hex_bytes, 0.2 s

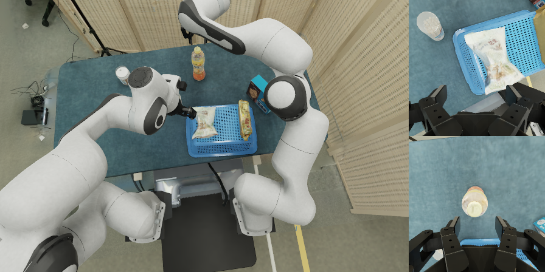R -37 798 695, 0 100 1, 100 0 5, 52. L -99 809 341, 22 97 8, 94 -19 -27, 85. Camera 1078, -1 95 30, 100 1 0

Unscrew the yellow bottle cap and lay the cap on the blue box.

8427DD7FC80080080064D800800800800800800000
